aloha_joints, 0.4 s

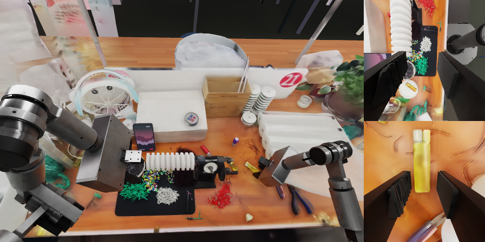R joints 120 -84 -76 -88 21 104 -34, 421 -309 17, 18 12 -98, 73 -68 5, 37. L joints 22 96 -79 -103 -58 133 5, 349 148 275, 0 -33 -95, -100 0 0, 44. Camera 186 50 749, 56 -5 -83, -3 -100 3
[0.378, 1.671, -1.377, -1.800, -1.013, 2.318, 0.082, 0.61, 2.096, -1.465, -1.327, -1.529, 0.372, 1.820, -0.590, 0.51]

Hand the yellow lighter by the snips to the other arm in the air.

[0.378, 1.671, -1.377, -1.800, -1.013, 2.318, 0.082, 0.60, 2.092, -1.469, -1.327, -1.527, 0.368, 1.814, -0.586, 0.10]
